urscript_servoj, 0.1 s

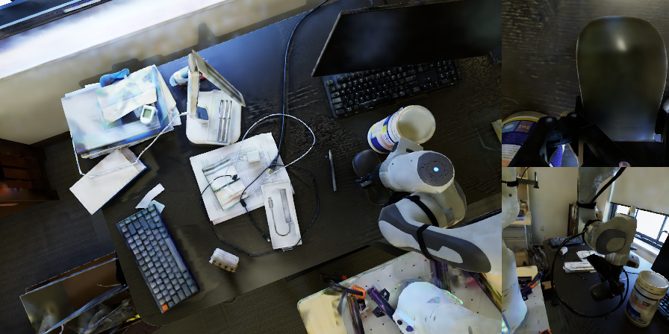R joints -18 12 12 -155 -11 168 6, 402 -24 66, 0 0 -100, 0 100 0, 68. Camera 498 333 1048, 8 -3 -100, -39 -92 0
servoj([-0.3083, 0.2158, 0.2047, -2.7009, -0.1924, 2.9239, 0.1001])
rq_move(60)

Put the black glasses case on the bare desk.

servoj([-0.2738, 0.3195, 0.1346, -2.6850, -0.2632, 3.0083, 0.1183])
rq_move(177)
